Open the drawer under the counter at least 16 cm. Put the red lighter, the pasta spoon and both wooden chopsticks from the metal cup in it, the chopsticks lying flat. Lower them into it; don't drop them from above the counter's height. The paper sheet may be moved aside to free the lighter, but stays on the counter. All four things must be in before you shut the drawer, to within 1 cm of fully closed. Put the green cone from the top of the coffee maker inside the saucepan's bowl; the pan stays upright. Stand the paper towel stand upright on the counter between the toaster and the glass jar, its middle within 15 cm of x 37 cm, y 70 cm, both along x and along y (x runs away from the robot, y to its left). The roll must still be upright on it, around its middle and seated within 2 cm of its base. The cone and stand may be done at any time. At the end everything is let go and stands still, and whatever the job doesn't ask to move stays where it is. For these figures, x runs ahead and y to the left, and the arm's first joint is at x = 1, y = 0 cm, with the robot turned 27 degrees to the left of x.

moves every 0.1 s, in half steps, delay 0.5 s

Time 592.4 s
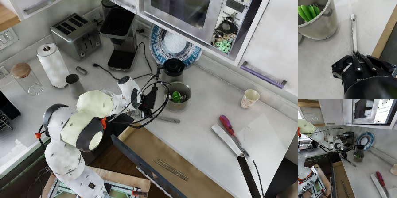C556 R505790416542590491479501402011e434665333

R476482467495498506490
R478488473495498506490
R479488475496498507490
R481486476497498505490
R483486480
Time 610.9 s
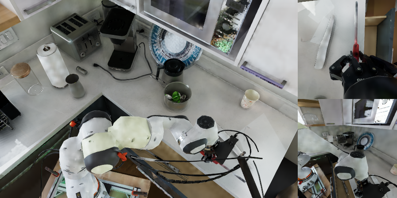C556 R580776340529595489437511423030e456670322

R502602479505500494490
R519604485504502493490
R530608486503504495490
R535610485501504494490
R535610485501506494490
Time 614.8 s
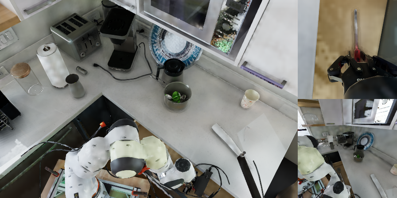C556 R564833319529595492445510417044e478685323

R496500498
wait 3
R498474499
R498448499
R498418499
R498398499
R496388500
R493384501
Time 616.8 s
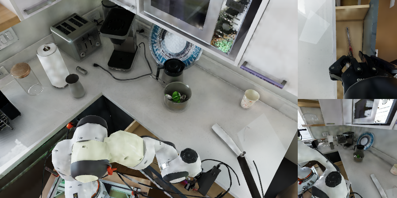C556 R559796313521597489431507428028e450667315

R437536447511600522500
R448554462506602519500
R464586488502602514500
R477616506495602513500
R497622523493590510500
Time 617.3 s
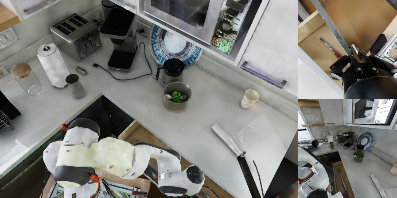C556 R539795294496600492403494478025e443664311

R517620532490580506500
R544586545493554501500
R563554557496532495500
R592530575505518482500
R611518590513512471500
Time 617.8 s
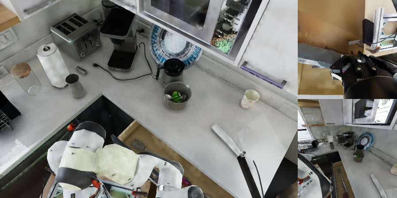C556 R527803288482598501407483534025e446665309

R622516600518510462500
R637516614522506453500
R643516620522504449500
R640516616522504449500
R627514602520504454500
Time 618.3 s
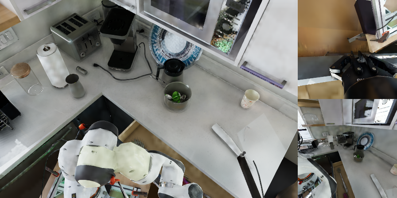C556 R529816297481598505424482563025e458670312

R617512591517502459500
R599514570510502472500
R588514555506502480500
R575512542504502488500
R568512533503502490500
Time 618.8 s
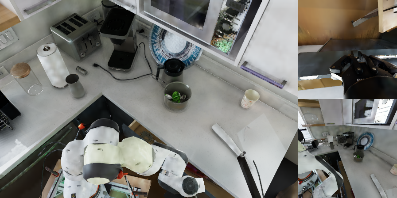C556 R547817317507598520424492565025e461672315

R560512527500502491500
R556512522499504493500
R553512523499504493500
R551512522499504493500
R553512523499504493500
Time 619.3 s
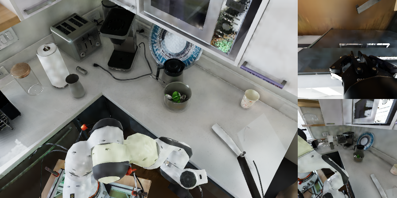C556 R557817329519595526423497564025e465674317

R552512525498506495500
R550512521498506495500
R545512517498504495500
R541512512498504495500
R538512509498504495500
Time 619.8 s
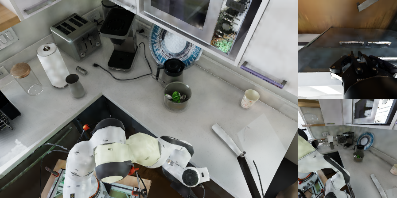C556 R560817332519594527423498563025e467676317

R538512509498504495500
R538512509498504495500
R534510509498504495500
R530508507
R523506508
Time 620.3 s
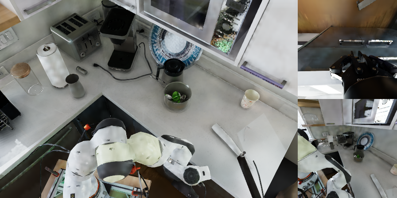C556 R562817333520594527423498564025e468676318

R517504507
R514500507
R511498508
R509496509
R509494509
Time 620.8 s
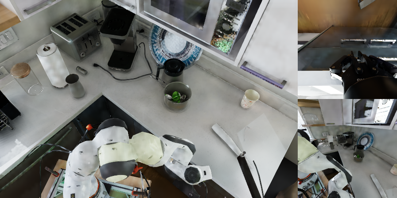C556 R564818334521594526424499565025e469678318

R509494509
R495488493
R479482475
R458458451501500498540
R437434426501498498540
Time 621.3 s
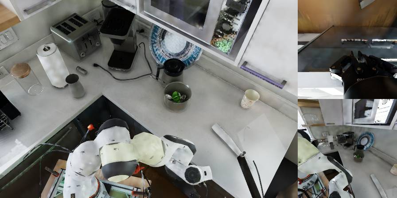C556 R566820333522594525424500565025e470678318

R420418415500498500540
R403414418501496503533
R399430434502494505524
R403448447501492507515
R415472465501492507506
R426490473500492509500
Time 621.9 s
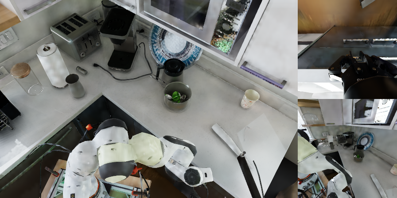C556 R566817331524594525425501567037e469677318

R434502479500492509500
R440506480500492509500
R443506479500494509500
R445504480500494509500
R451502481501494507500
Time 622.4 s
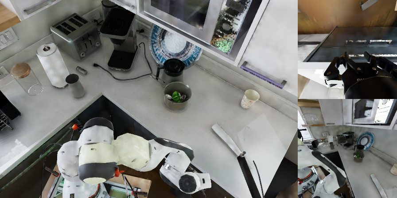C556 R561803321527593525427503568071e456669315

R464498488
R479498496
R493500501
hold
R505504503
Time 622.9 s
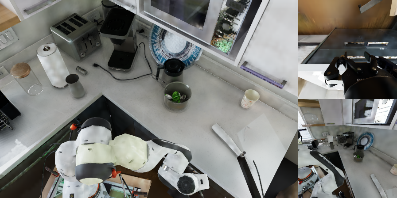C556 R556804319524594525425501566071e454668314

R505504503
R505504503
R505504503
R505504503
R505504503
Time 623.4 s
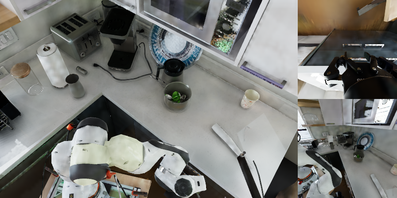C556 R552803318522594526424500565071e451667313

R505504503
R505504503
R506504501
R506502501
R506502501
R506500501
R506500501
R504500500
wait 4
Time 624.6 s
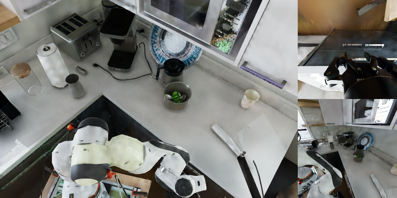C556 R552804318522594526424499565071e452667313

hold
hold
hold
hold
hold
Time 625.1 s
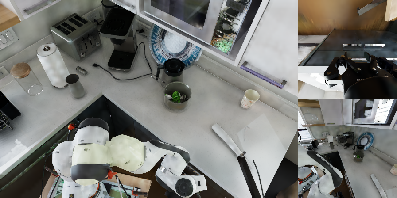C556 R553804318522594526424499565071e452668313

hold
hold
hold
hold
